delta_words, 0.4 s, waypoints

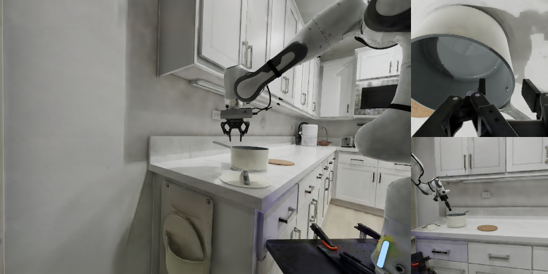R 155 37 845, 14 92 38, -97 6 22, 46. Camera 192, 0 4 100, 100 -4 0

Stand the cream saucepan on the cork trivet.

R left 18 down 4 away 36 tipnear 4 cw 1 tipleft 2 close 1
